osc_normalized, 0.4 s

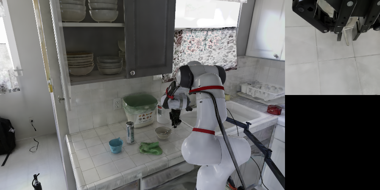R 598 -309 289, 15 -8 -99, 98 -13 16, 28. Camera -382 548 995, 81 -48 -34, -51 -86 0

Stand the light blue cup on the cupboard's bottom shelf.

[-0.059, 0.281, 0.097, 0.156, -0.025, 0.024, 0.10]
